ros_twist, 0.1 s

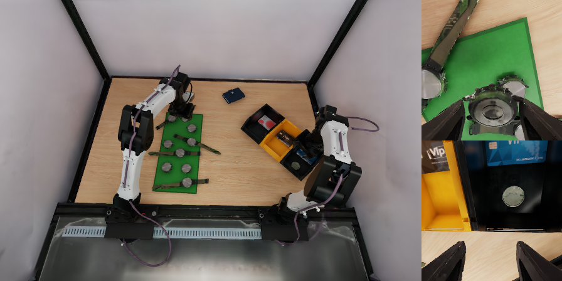R 243 -376 129, 9 9 -99, -76 -63 -13, 48. L 441 117 75, 13 -18 -98, -33 -94 13, 52. Camera -203 19 972, 50 -2 -87, 1 -100 3

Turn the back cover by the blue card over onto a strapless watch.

right_twist: {linear: {x: 0.000, y: -0.008, z: -0.034}, angular: {x: -0.03, y: 0.00, z: 0.03}}
right_gripper: {position: 0.048}
left_twist: {linear: {x: -0.008, y: 0.011, z: -0.046}, angular: {x: 0.09, y: 0.06, z: -0.07}}
left_gripper: {position: 0.038}
